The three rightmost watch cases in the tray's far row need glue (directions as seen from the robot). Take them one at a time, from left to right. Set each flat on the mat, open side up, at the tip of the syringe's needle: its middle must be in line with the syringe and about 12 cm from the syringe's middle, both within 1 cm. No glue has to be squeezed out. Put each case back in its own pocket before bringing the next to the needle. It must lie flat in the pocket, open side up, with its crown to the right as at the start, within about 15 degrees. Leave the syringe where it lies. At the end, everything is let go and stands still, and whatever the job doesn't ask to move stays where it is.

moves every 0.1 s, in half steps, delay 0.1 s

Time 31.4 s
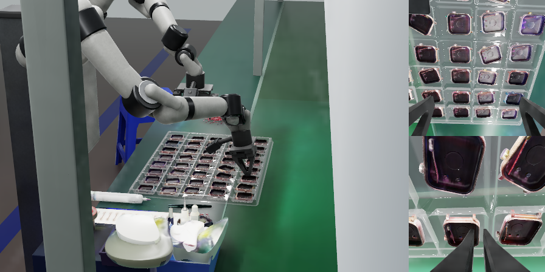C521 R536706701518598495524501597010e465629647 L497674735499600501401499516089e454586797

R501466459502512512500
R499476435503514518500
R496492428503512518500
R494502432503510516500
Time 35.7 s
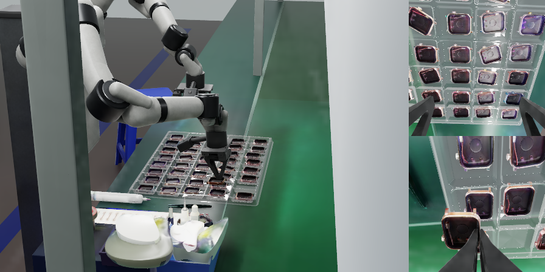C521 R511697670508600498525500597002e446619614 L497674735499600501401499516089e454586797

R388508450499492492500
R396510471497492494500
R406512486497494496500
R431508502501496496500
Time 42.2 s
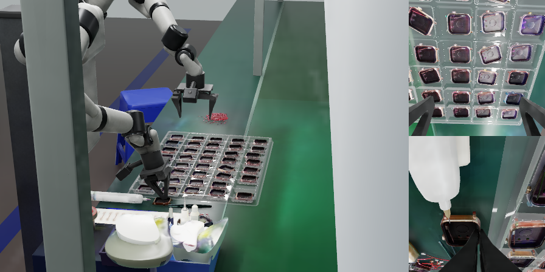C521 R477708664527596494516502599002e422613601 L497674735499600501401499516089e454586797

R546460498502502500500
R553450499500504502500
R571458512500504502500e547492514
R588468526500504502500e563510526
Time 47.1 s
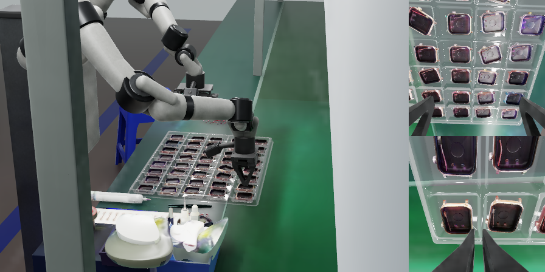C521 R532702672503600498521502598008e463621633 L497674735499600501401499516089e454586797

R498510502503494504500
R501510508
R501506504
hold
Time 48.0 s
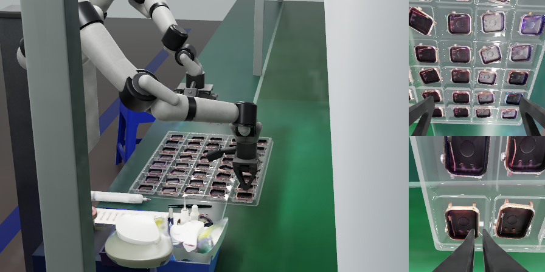C521 R532704671500600499518501598008e464621636 L497674735499600501401499516089e454586797

R500512500
R500516500
R498516500
R498514502
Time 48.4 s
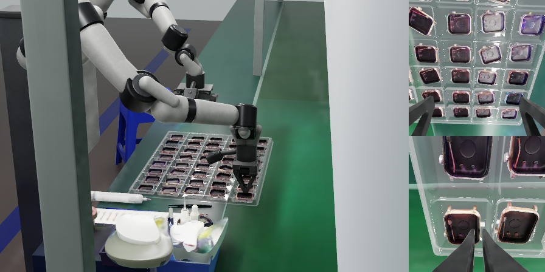C521 R532707671500600499518501598008e464622637 L497674735499600501401499516089e454586797

R500508502
R498504502
hold
hold
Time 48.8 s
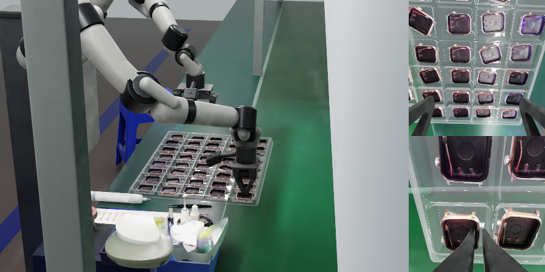C521 R532708671500600499518501598008e464623637 L497674735499600501401499516089e454586797

hold
R500500500500500500495
R500500500500500500495
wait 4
R500486500
R500474500
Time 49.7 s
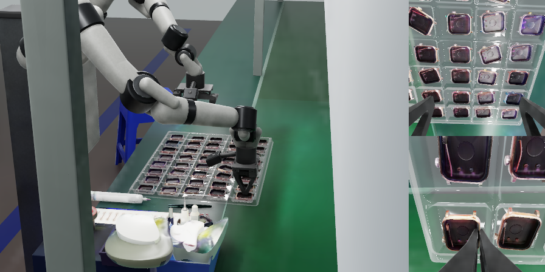C521 R532708672500600499518501598002e464622636 L497674735499600501401499516089e454586797

R494456499
R488446492497502496500
R460452478497502492500
R427466466497502492500
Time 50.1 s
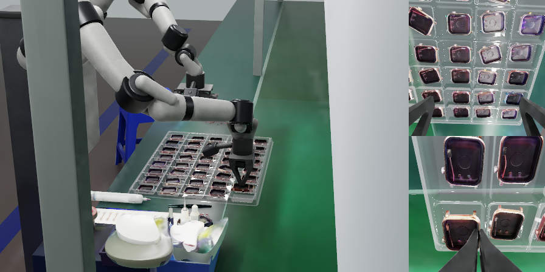C521 R529700673501600500517499599002e460620630 L497674735499600501401499516089e454586797

R392486451495502493500
R379500444495502493500
R366508454497502494500
R370510461497502492500e396476428
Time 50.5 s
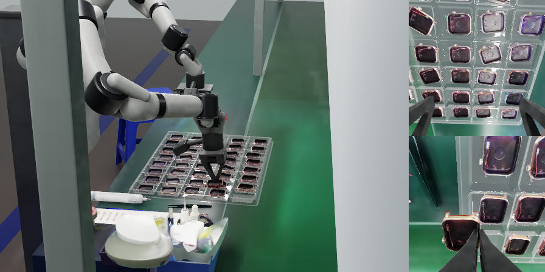C521 R508697666508600499516500599002e445615612 L497674735499600501401499516089e454586797

R386510477497502492500e410482448
R397516489499502494500
R420514497
R438508505499502496500
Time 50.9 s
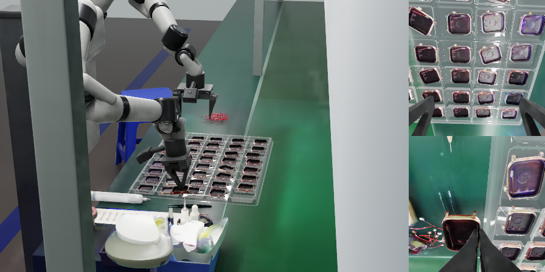C521 R485699663513599497516501599002e429611602 L497674735499600501401499516089e454586797

R462506502
R469500507
R486500502
R496498501
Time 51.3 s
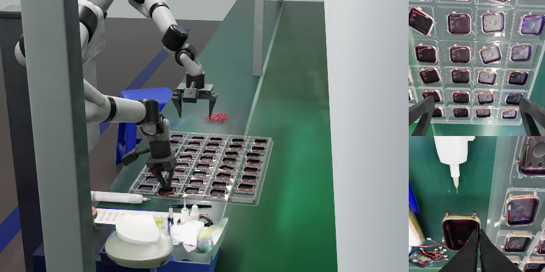C521 R478700664514599497516501599002e424610600 L497674735499600501401499516089e454586797

hold
hold
hold
hold
hold
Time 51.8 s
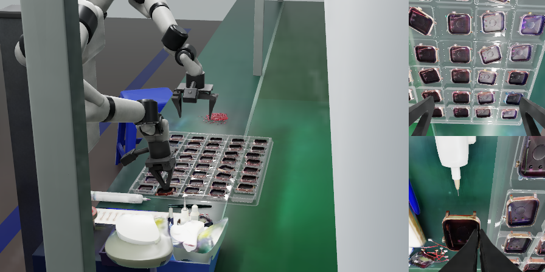C521 R477700664514599496517501599002e424609600 L497674735499600501401499516089e454586797

hold
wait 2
R500512500500500498500
R500524500499500494500
R496534501499500494500
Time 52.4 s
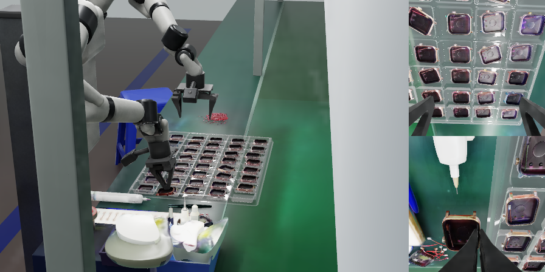C521 R478701664516599496517501599002e424610600 L497674735499600501401499516089e454586797

R494540499499500496500
R493530497
R491522497
R490514500
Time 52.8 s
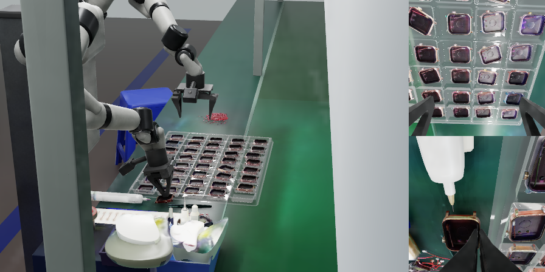C521 R477706664519598497516500599002e423613601 L497674735499600501401499516089e454586797

R486510498
R478506500e500490500
R476504502e500486500
R478502502
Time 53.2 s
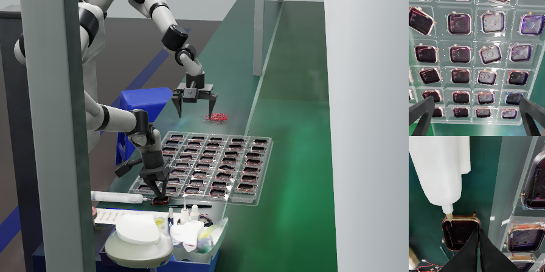C521 R473708665519598497517500599002e422613601 L497674735499600501401499516089e454586797

R487500496
R487502498
hold
hold
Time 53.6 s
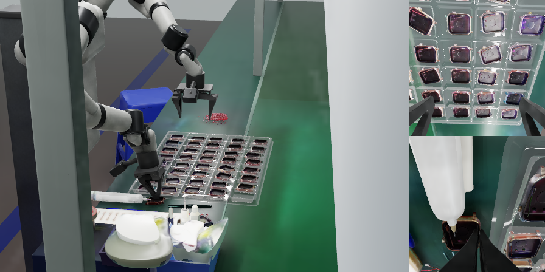C521 R471708665519598496516500599002e422612600 L497674735499600501401499516089e454586797

hold
hold
R502500500498500500510
R502500500500500500510
R500500498500500500508
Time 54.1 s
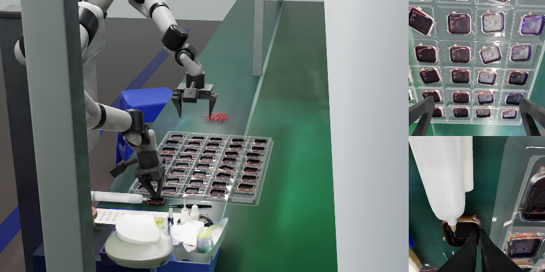C521 R471708665519598496516500599010e422612600 L497674735499600501401499516089e454586797

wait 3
R502502500
R504504499
R502506498
R502504498
R502504498
R501504496
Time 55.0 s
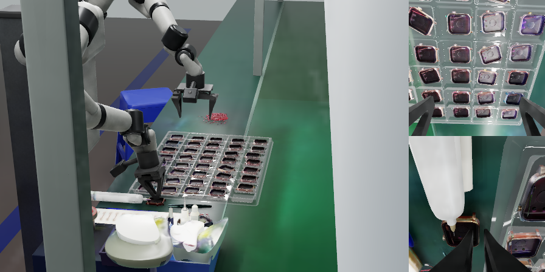C521 R471708665519598497516500599011e422612600 L497674735499600501401499516089e454586797

R501504496
R501504496
hold
hold
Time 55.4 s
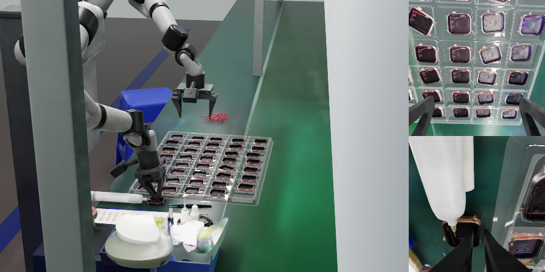C521 R471708665519598496517501599011e422612600 L497674735499600501401499516089e454586797

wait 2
R498500500500500500495
R498500500500500500495
R498500500500500500495
hold
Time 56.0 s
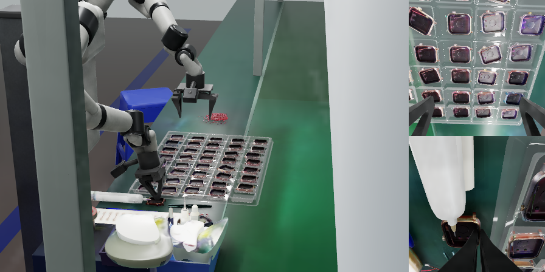C521 R471708665519598496517501599002e422612600 L497674735499600501401499516089e454586797

hold
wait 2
R508500501499500494500
R519498503498500488500
R529496503498502486500
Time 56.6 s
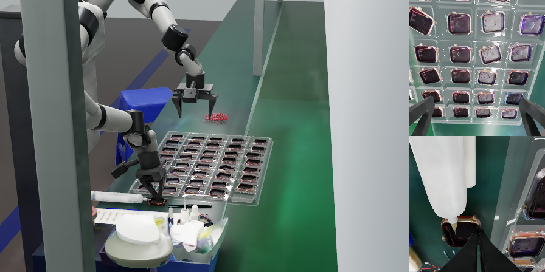C521 R473708664522597495516501599002e422612601 L497674735499600501401499516089e454586797

R533496504498500486500
R539484501500500490500
R540474495
R549460492500502500500
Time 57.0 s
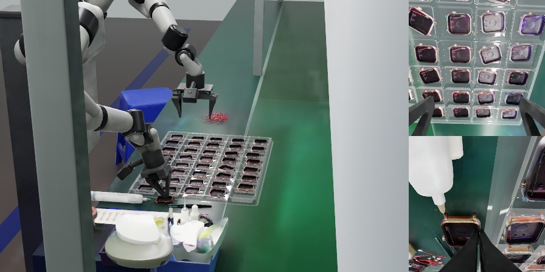C521 R478707665529596495516501599002e423613601 L497674735499600501401499516089e454586797

R558450494500500502500
R584458502499502504500e551488514
R605470506499502506500e567506525
R625478517501500504500
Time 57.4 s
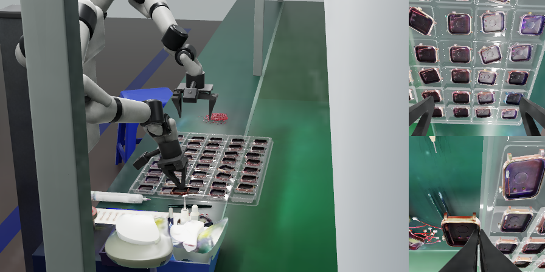C521 R491700664525597495518501598002e430611603 L497674735499600501401499516089e454586797

R628484525501500504500
R618494528501500506500
R615494531503500506500
R598496530
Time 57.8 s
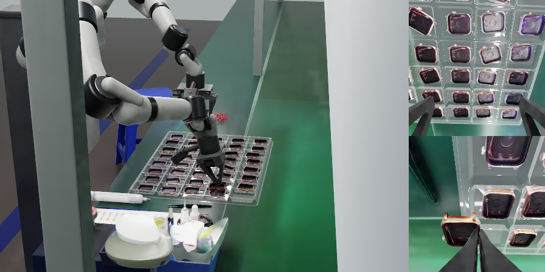C521 R516698667522597494519502598002e445617612 L497674735499600501401499516089e454586797

R584500526503500504500
R554510521
R539514516502500502500
R516516511
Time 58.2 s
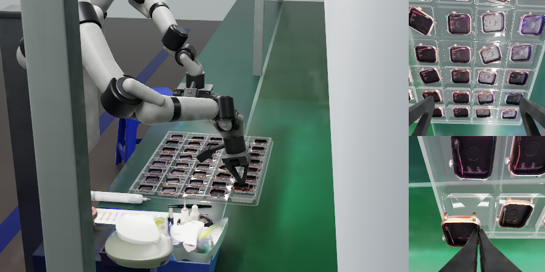C521 R531701671518598495520501598002e456621623 L497674735499600501401499516089e454586797

R509516503
R503506504
R500504502
hold
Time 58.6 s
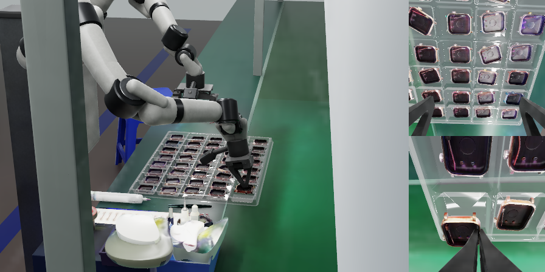C521 R532702671519598495520501598002e457622625 L497674735499600501401499516089e454586797

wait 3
R500508500
R500514500500504500500
R498522500
R500526500
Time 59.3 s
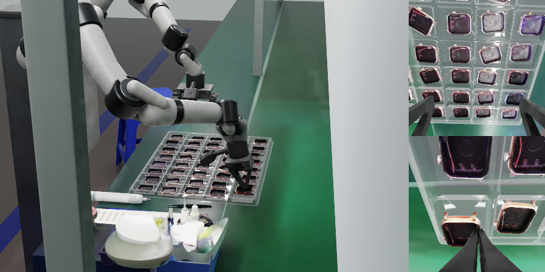C521 R532704671518598495520501598002e457622626 L497674735499600501401499516089e454586797

R502520500
R502514502
R504504501
R504502501
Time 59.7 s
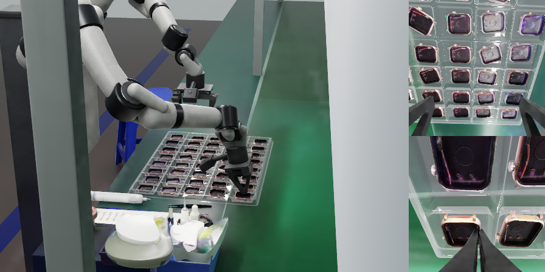C521 R532708671518598495520501598002e457624627 L497674735499600501401499516089e454586797

hold
hold
hold
hold
R502500500500502500508
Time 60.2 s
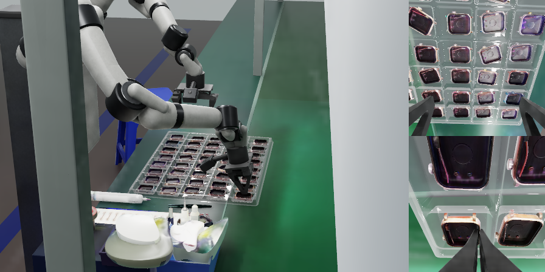C521 R532708671518598495521501598002e457624627 L497674735499600501401499516089e454586797

R500500498500500500508
R500500498500500500507
hold
hold
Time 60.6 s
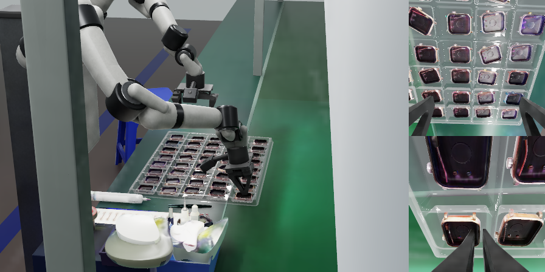C521 R532708671518598495521501598009e457624627 L497674735499600501401499516089e454586797

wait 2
R500488500
R500476500
R498456500501500504500
R498444502502500510500
R496424511502496514500
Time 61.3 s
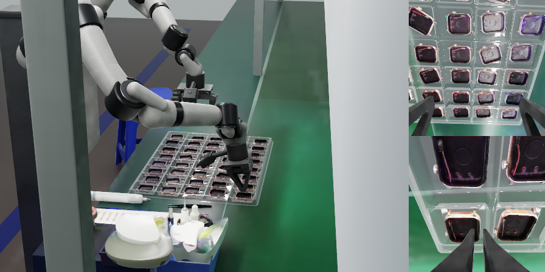C521 R531704671516599496522500598009e457622626 L497674735499600501401499516089e454586797

R487416518503496518500
R480424526503496516500
R477436530502496512500
R478456526502496510500
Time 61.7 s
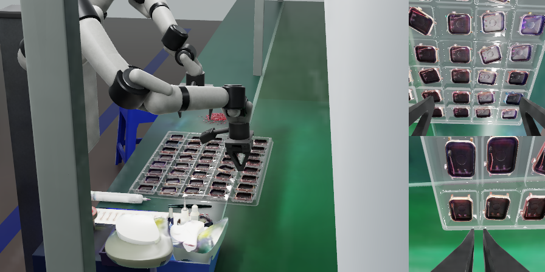C521 R528690675505600499521500598009e460616626 L497674735499600501401499516089e454586797

R483472517499498508500
R489486508
R495492505
R496494503
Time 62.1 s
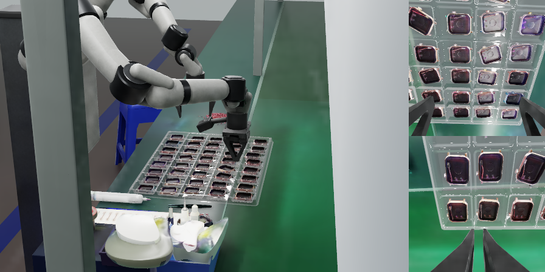C521 R526685678500600500521500598009e460613626 L497674735499600501401499516089e454586797

R498494502
R498496502
R498496502
R498496502
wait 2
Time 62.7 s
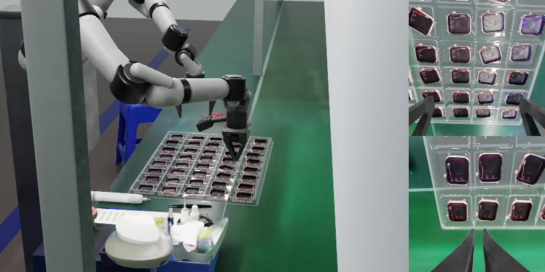C521 R526685678500600499520501598009e460613626 L497674735499600501401499516089e454586797

hold
hold
hold
hold
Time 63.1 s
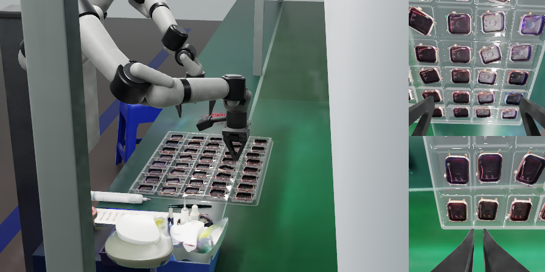C521 R526685678500600499520501598009e460613626 L497674735499600501401499516089e454586797

hold
hold
hold
hold
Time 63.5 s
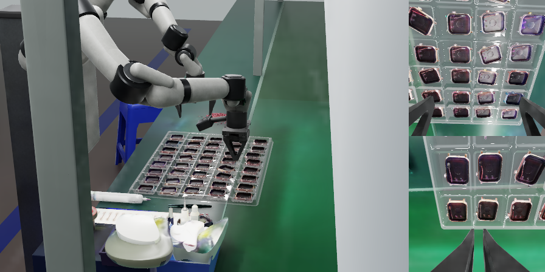C521 R525685678500600499520501598009e460613626 L497674735499600501401499516089e454586797

hold
hold
hold
hold
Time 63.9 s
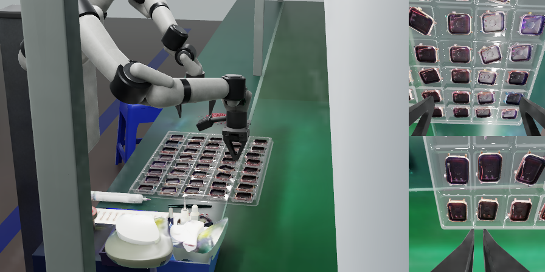C521 R525685678500600499520501598009e460613626 L497674735499600501401499516089e454586797

done
